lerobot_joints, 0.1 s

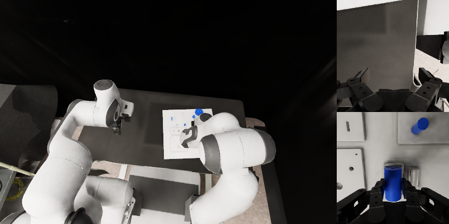R joints 26 8 -14 -157 9 165 -50, 387 -186 49, 0 0 -100, 14 -99 0, 30. L joints 0 -40 0 -153 0 112 45, 327 250 316, -2 -1 -100, -100 0 2, 85. Camera -81 -23 1156, 53 4 -85, 10 -100 2
{"right_j1.pos": 25.8, "right_j2.pos": 8.3, "right_j3.pos": -14.4, "right_j4.pos": -156.8, "right_j5.pos": 8.7, "right_j6.pos": 164.6, "right_j7.pos": -50.2, "right_grip.pos": 35, "left_j1.pos": 0.3, "left_j2.pos": -40.4, "left_j3.pos": 0.2, "left_j4.pos": -153.4, "left_j5.pos": -0.4, "left_j6.pos": 112.0, "left_j7.pos": 45.3, "left_grip.pos": 100}

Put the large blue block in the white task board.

{"right_j1.pos": 25.6, "right_j2.pos": 10.0, "right_j3.pos": -14.0, "right_j4.pos": -156.3, "right_j5.pos": 10.1, "right_j6.pos": 166.2, "right_j7.pos": -51.1, "right_grip.pos": 0, "left_j1.pos": 0.3, "left_j2.pos": -40.4, "left_j3.pos": 0.2, "left_j4.pos": -153.4, "left_j5.pos": -0.4, "left_j6.pos": 112.0, "left_j7.pos": 45.3, "left_grip.pos": 100}
